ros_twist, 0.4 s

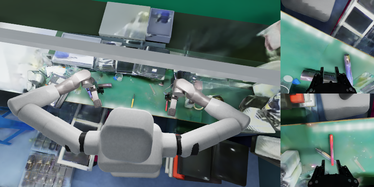R 301 -243 83, 1 0 -100, 21 98 0, 32. L 338 268 67, -2 0 -100, -35 94 1, 32. Camera -1 -39 1139, 31 1 -95, 3 -100 0

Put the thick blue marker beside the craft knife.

right_twist: {linear: {x: 0.000, y: 0.000, z: 0.000}, angular: {x: 0.00, y: 0.00, z: 0.00}}
right_gripper: {position: 0.031}
left_twist: {linear: {x: 0.022, y: 0.097, z: 0.011}, angular: {x: -0.01, y: -0.01, z: 0.19}}
left_gripper: {position: 0.036}
